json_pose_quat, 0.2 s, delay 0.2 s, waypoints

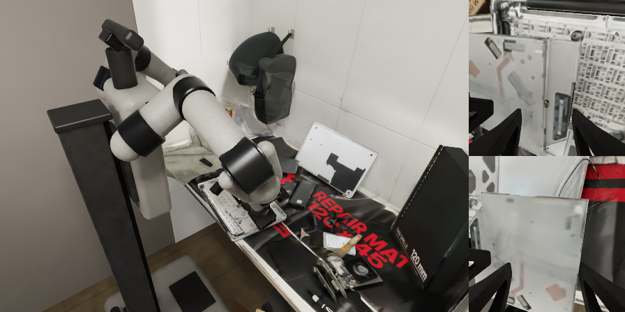R 266 -221 71, 23 36 -90, 2 -93 -36, 61. L 273 -134 69, -3 -39 -92, 5 92 -39, 45. Camera -199 -740 802, 48 67 -56, 81 -58 0
{"right": {"position": [0.266, -0.221, 0.071], "rotation": [0.185, -0.976, 0.013, -0.117], "gripper": 0.061}, "left": {"position": [0.273, -0.134, 0.069], "rotation": [0.011, -0.025, -0.979, 0.201], "gripper": 0.045}}

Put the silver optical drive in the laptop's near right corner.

{"right": {"position": [0.257, -0.182, 0.075], "rotation": [0.206, -0.971, 0.026, -0.118], "gripper": 0.060}, "left": {"position": [0.266, -0.121, 0.078], "rotation": [0.014, -0.043, -0.976, 0.213], "gripper": 0.044}}
